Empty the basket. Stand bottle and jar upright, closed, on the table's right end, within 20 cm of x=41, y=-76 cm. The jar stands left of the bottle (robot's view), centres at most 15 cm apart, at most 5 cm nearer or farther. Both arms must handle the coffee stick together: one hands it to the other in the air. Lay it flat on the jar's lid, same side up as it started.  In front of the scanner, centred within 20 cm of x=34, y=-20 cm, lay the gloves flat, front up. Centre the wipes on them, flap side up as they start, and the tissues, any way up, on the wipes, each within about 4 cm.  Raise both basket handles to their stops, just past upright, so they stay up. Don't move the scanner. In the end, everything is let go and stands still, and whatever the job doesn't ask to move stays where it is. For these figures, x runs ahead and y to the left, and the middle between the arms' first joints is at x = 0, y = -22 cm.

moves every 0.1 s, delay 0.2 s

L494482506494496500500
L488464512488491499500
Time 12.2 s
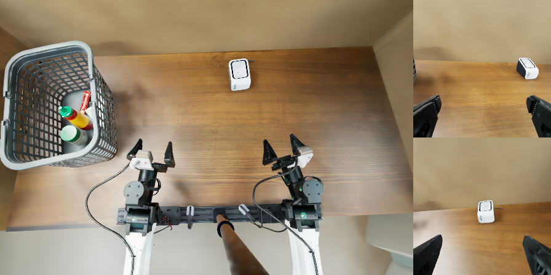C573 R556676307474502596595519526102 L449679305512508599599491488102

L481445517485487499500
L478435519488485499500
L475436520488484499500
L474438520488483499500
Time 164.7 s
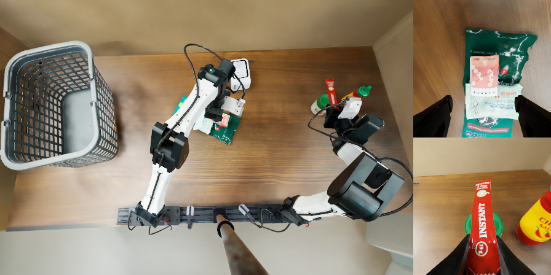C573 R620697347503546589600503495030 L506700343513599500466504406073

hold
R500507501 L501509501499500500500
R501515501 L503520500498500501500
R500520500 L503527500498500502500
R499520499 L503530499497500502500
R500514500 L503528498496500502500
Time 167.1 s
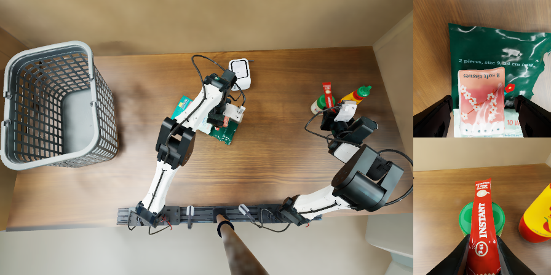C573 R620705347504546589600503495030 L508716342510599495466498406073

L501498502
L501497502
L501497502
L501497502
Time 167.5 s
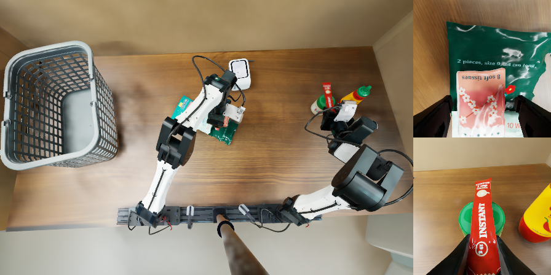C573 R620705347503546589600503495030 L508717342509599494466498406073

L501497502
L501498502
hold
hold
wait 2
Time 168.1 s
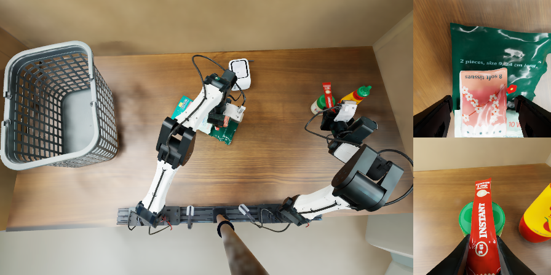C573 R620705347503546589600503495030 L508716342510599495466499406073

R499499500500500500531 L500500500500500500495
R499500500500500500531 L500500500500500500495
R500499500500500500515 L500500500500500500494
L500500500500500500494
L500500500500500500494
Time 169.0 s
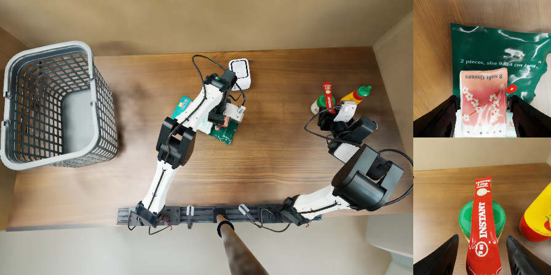C573 R620705347503546589600503495060 L508716343510599495466499406058

R500498501 L500500500500500500494
R500498501 L500500499500500500494
R500498501 L500500500500500500494
R500498501 L500500500500500500494
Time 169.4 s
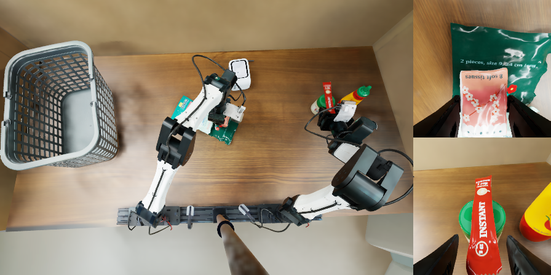C573 R620705347503546589600503495060 L508716343510599495466499406051

R500498501 L499500499499500500494
R500498501 L499500499499500500494
R500498501 L500500500500500500495
R501498500 L500500500500500500507
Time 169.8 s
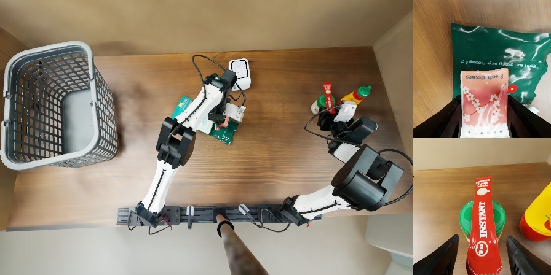C573 R620705347503546589600503495060 L508716343510599495466499406046

R501498500
R501498500
R500498501 L500488499497500492500
R500498501 L501474499494501485500
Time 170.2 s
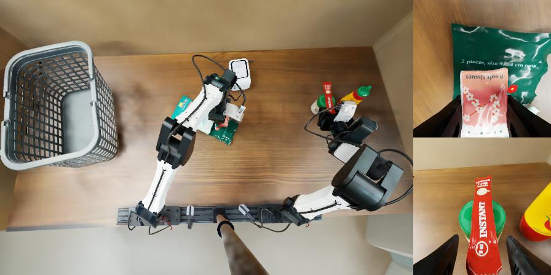C573 R620705347503546589600503495060 L508716343510599495466499406046

R500495489 L490469498494501482500
R499491477 L475466502496501482500
R498483467 L463472500499501486500
R497477465 L460475498501503490500
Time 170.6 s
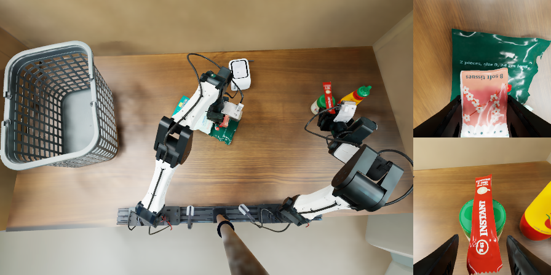C573 R620705345503547588600504494060 L507714342519598489467496406046

R496478470502498497500 L466481496502504493500
R495479475502497497500 L479489496502504495500
R495483479501497498500 L490493496503503495500
R496484482501497498500 L494495496502503496500
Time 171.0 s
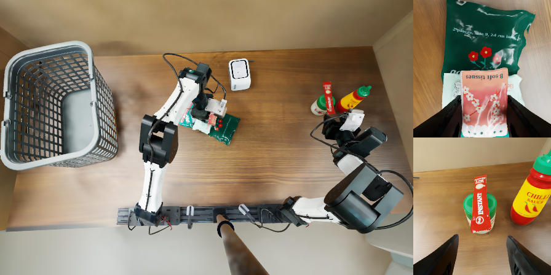C573 R620699335505547588600504492060 L494711342525596486467495406046

R496486486501497498500 L494495496502502497500
R496490488501497498500 L493496497501501497500
R496492490501498498500 L493497496
R497493491 L492498496
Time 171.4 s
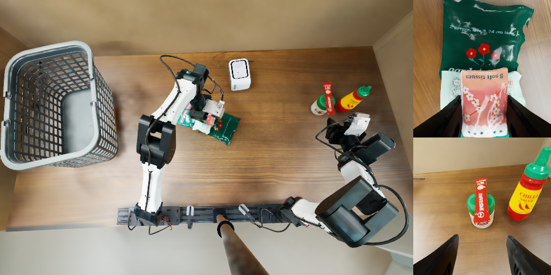C573 R620693329505547588600504492060 L493712342527596487465497406046

R497494491 L492499496
R497495491 L491500496
R497495491 L491501496
R497496493 L491501496
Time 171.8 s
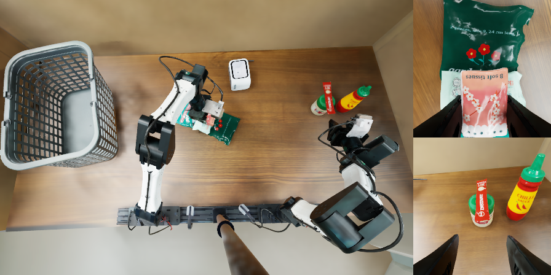C573 R620690326505547588600504492060 L493712342528595488465498406046

R498498496 L491501496
R498501497 L491501496
R498501497 L491501496
R498501498 L491500496
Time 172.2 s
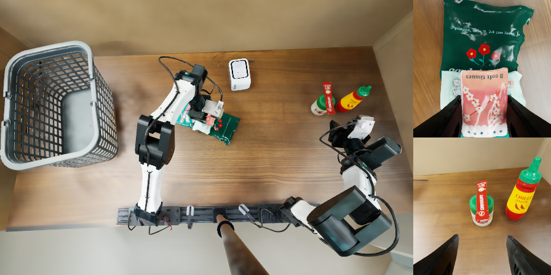C573 R619689325505546589600504493060 L493712342529595488465499406046

R498501498 L491500497
R498501498 L493501498
R499501498 L495501499
L497501499
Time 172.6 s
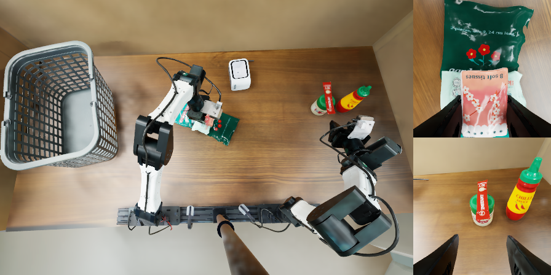C573 R619689325504546589600503494060 L492712342530595488465500406046

L498501500
L499500500
hold
L499494500
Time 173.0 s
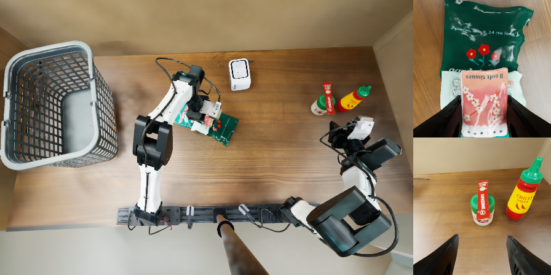C573 R619689325504546589600503494060 L491712341530595488464499407046

L499488500
L495488501
L493487504
L495488507503500500500
L495489507504500499500
L495490507504501499500
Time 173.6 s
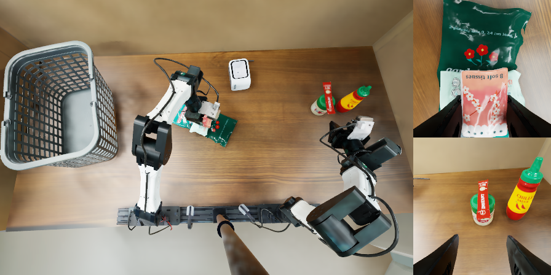C573 R619689325504546589600503494060 L489712340529595485465496406046

L497490506504501499500
L499493505504501499500
L502496504503501499500
L502498503503501499500
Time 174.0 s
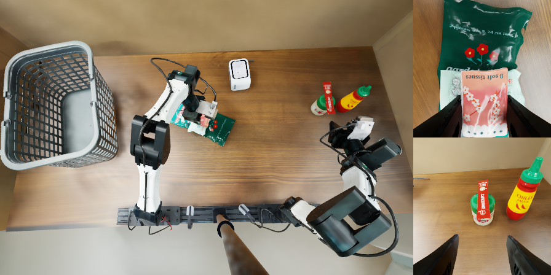C573 R619689325504546589600503494060 L487712340528595486466496406046

L503499503503501499500
L503499503
L502499503
L503498503
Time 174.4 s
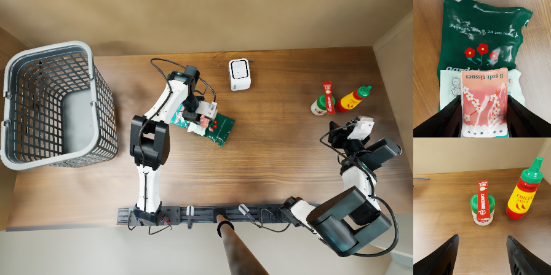C573 R619689325504546589600503494060 L487712340528595486466497406046

L503498503
L502498503
L503498503
L503498503
L502498502
L502498502
L502498501
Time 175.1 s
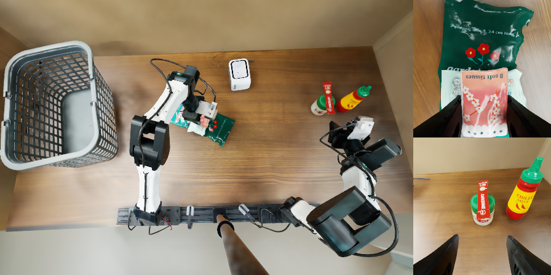C573 R619689325504546589600503494060 L487712341529595487465498406046

L502498501
L502498501
L501499501
L501499501
L501499500
L501499500
L501499500
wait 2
L500493500
L500488500
L501482501
L501478502
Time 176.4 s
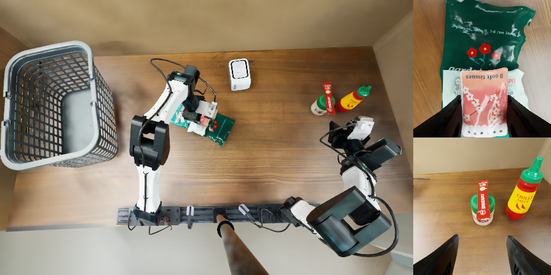C573 R619689325504546589600503494060 L487712341529595488465498406046

L503480504
L504484504502500498500
L504487503501500497500
L504487503501500497500
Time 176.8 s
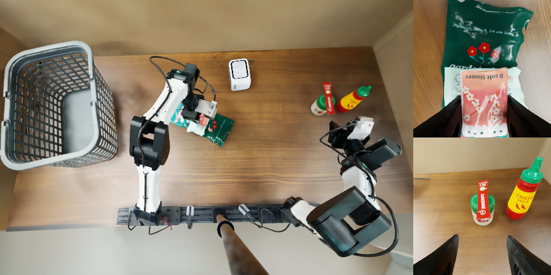C573 R619689325504546589600503494060 L486710341526596487465497406046

L504488503501500497500
L505489502501500497500
L504492502501500497500
L504494500
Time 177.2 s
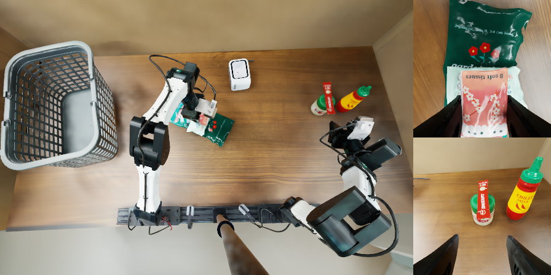C573 R619689325504546589600503494060 L486708341526596488465498406046

L504494500
L503495500
L502497500
hold
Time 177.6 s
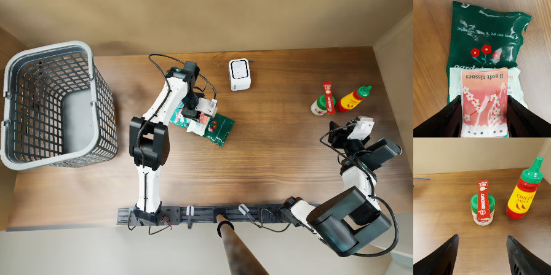C573 R619689325504546589600503494060 L487707342528595488465499406046

hold
hold
hold
L495501498
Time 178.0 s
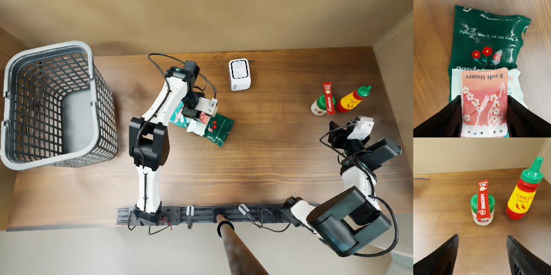C573 R619689325504546589600503494060 L487706342529595488465499406046

L491501495
L490501493
L488504491
L489510494
L492514496
L494517496
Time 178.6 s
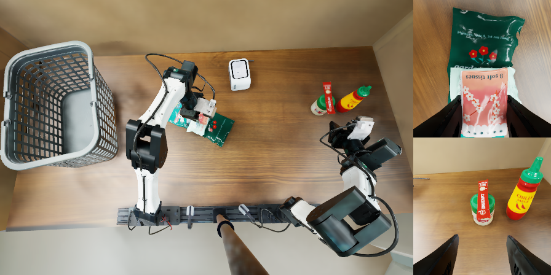C573 R619689325504546589600503494060 L486704340529595489464501407046

L494518496497499501500
L494518496497499501500
L494519496497499501500
L494520495497499501500
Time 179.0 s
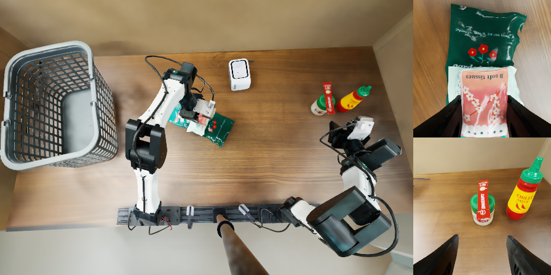C573 R619689325504546589600503494060 L485706340529595490464501407046

L494519495496499502500
L494516495496499502500
L494515495497499501500
L494515495497499501500
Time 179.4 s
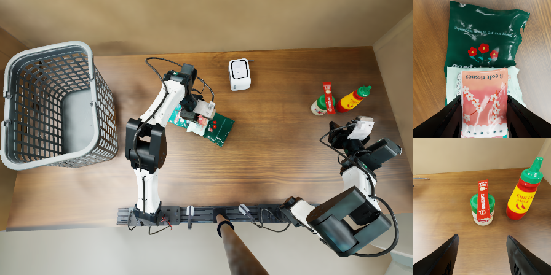C573 R619689325504546589600503494060 L485708341530595490464502407046

L494514495496499502500
L494512496496499501500
L494512497497499501500
L495511497497499501500
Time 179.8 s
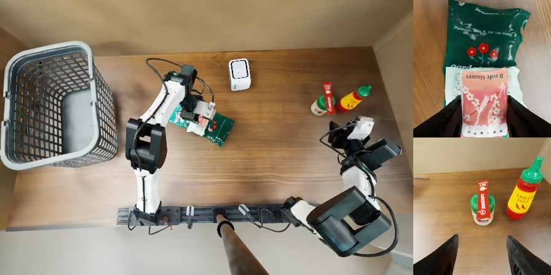C573 R619689325504546589600503494060 L485709340530595490464502407046

L496510496497499501500
L498508497
L499507498
L499506499
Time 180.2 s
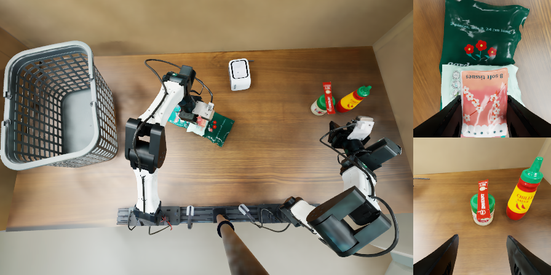C573 R619689325504546589600503494060 L484710340529595489465500406046

L499505500
L499505499
L500504499
L500503499
L500502499
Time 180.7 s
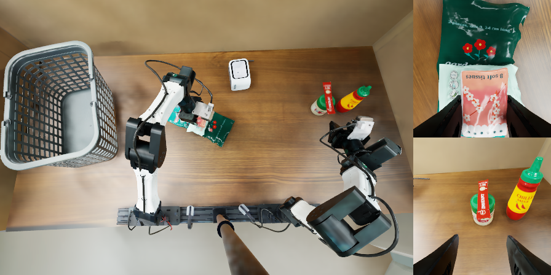C573 R619689325504546589600503494060 L484711340529595489465499406046

hold
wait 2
L500501500500500501524
L500501500500500501524
L500500500500500500512
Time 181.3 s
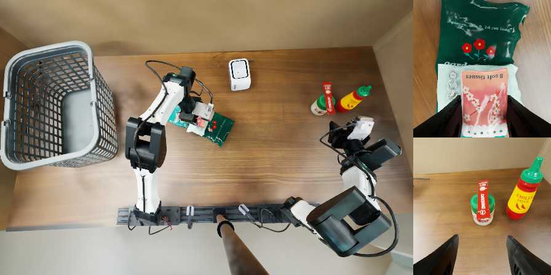C573 R619689325504546589600503494060 L484711339529595488465499406057

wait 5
L500489500
L500479501
L497469505502497500500
L495460513506494498500
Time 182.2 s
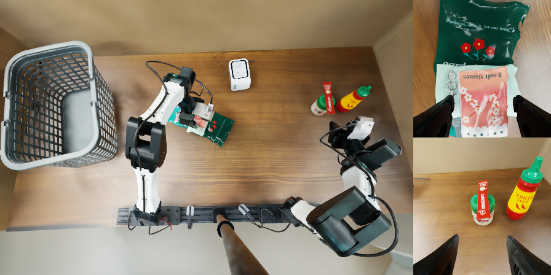C573 R619689325504546589600503494060 L484712338528595486465497406069

L484459518509487497500
L474455522511480496500
L468451523513476495500
L467452520512474495500
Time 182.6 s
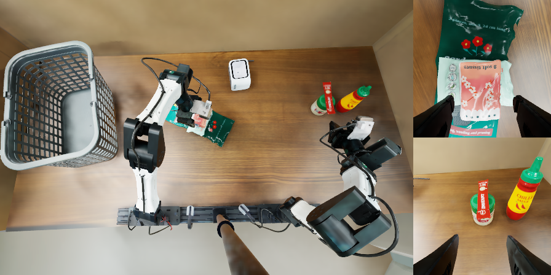C573 R619689325504546589600503494060 L480706340529595488471497404069

L468457516510474494500
L469460515509474494500
L469461515509474494500
L470459515509474494500
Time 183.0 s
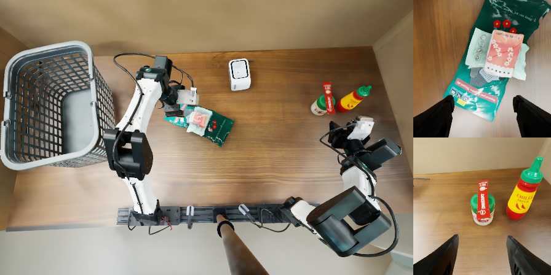C573 R619689325504546589600503494060 L468696347533594508498509400069

L469459515510474494500
L468459514510474494500
L468459513510474494500
L467459514509473494500
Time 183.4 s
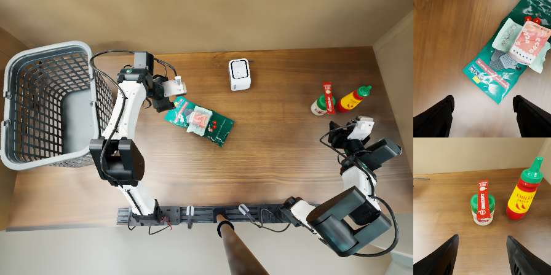C573 R619689325504546589600503494060 L458688353532591525525518405069

L466459514509473494500
L465458514510473495500
L463455516511472496500
L463452516512472496500
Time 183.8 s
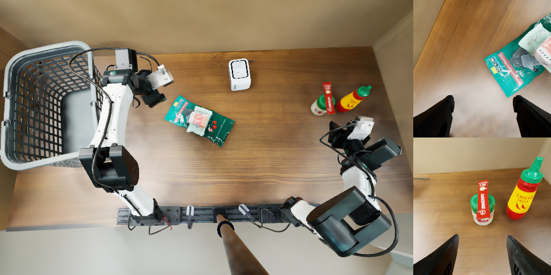C573 R619689325504546589600503494060 L447681358529587539550522416069

L461450517512472497500
L460447518513471497500
L460444519514471497500
L460445518514471497500
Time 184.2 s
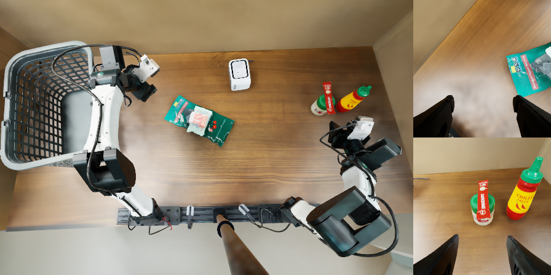C573 R619689325504546589600503494060 L436675363520584551571524434069

L459445517514471498500
L458448517514471498500
L457451517513470497500
L456456517512470497500
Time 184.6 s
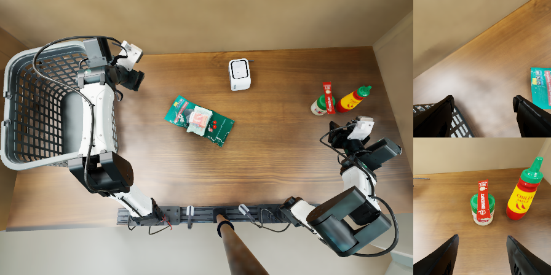C573 R619689325504546589600503494060 L424663369505576564588527461069

L456463518511470496500
L455469518510470496500
L454473517509470496500
L453473515510470496500
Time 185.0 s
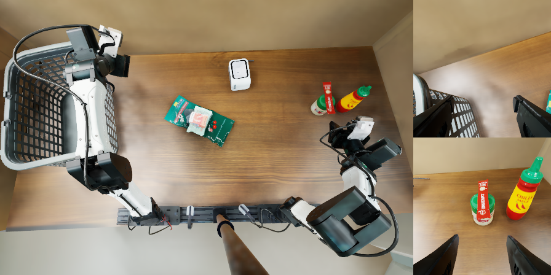C573 R619689325504546589600503494060 L413653375490570571596526489069

L465479508507477498500
L468484506507479498500
L469486506507480498500
L468487507507480498500
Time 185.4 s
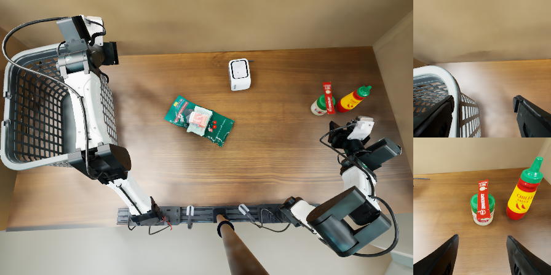C573 R619689325504546589600503494060 L403650380476566571597522512069

L474488504506484499500
L478490502505486500500
L481489502505488500500
L481489502506488500500
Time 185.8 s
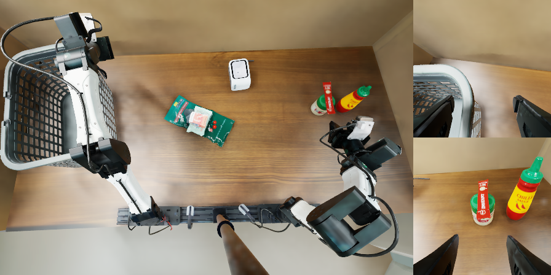C573 R619689325504546589600503494060 L397650382468565569595519526069

L482491502505489500500
L482491502505489501500
L483491502505490501500
L483490502505490501500
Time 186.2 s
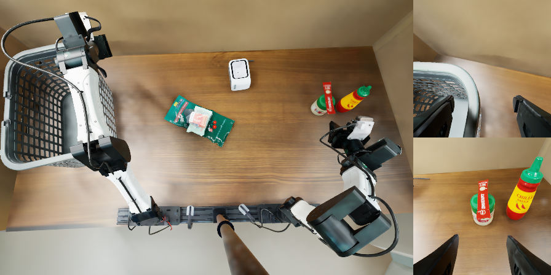C573 R619689325504546589600503494060 L394651383464564568593517533069

L484487502505491501500
L486486501505493501500
L489488499504494502500
L491488498503495502500
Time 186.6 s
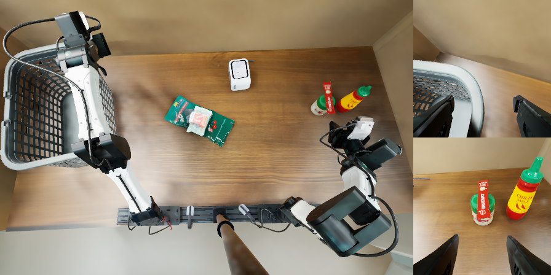C573 R619689325504546589600503494060 L391652385460563567591515540069

L492489498502496502500
L493489498502496502500
L493489498503496502500
L494491498502497502500
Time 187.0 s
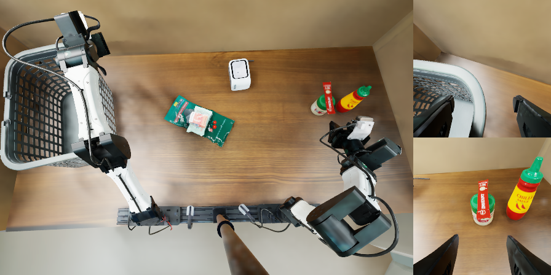C573 R619689325504546589600503494060 L391651385460562567590515541069

L496493498
L497494498
L499495499
L500495499
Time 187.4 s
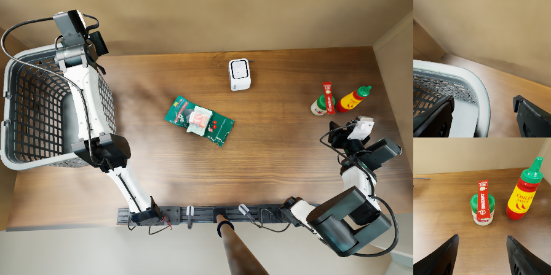C573 R619689325504546589600503494060 L389650384457561566589516543069

L501495500
L501496500
L501497500
hold
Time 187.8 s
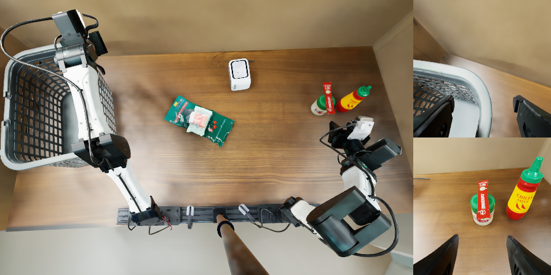C573 R619689325504546589600503494060 L389649384456560567588516544069

hold
L500504500500500500495
L500507500500500500495
L500512500499500499494
L501514497498500499494
